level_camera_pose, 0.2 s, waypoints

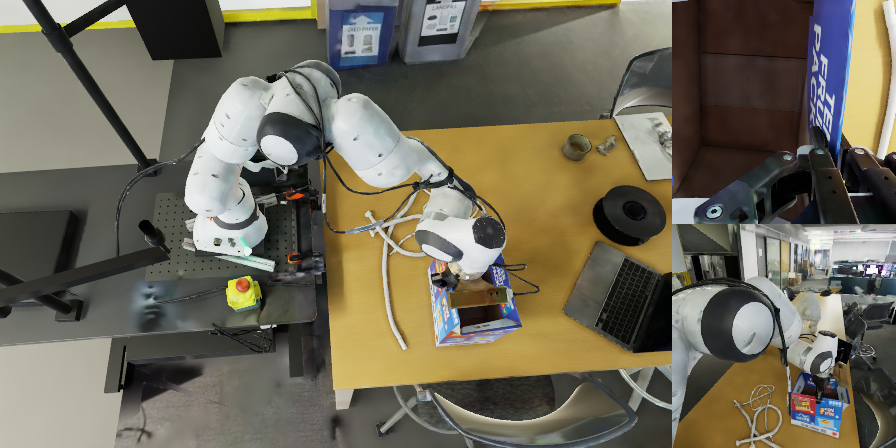R 300 1113 376, 0 100 0, -100 0 -9, 10. Camera 1319, 0 89 45, 100 1 0
R575778344500600500400500491010

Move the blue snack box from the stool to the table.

R575777344500600500400500491000
